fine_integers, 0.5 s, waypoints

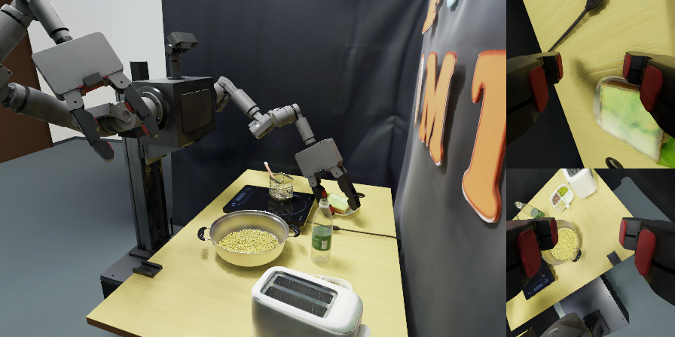R 180 -507 432, 55 -1 -83, -52 -78 -34, 106. L 695 58 52, 51 -22 -83, -76 33 -56, 106. Camera 750 -1147 652, -32 88 -34, 94 34 0
17952,-50680,43153,-26850,9399,-8161,10600,69513,5820,5244,-15071,22839,-6973,10600

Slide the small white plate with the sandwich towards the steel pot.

17957,-50670,43166,-26841,9400,-8156,10600,72726,9345,5550,-16836,21023,-6534,10600
